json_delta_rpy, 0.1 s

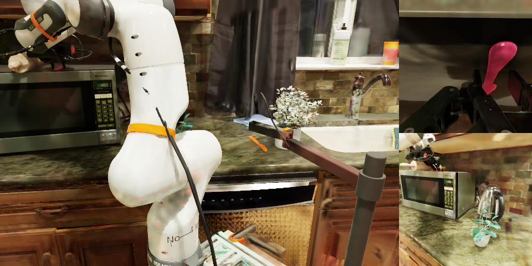R 762 -56 324, 61 -31 -73, 45 89 0, 35. Camera -439 325 435, 70 -64 -32, -68 -73 0

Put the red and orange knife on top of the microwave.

{"arm": {"position": {"x": -4.0, "y": 2.5, "z": 5.5}}}
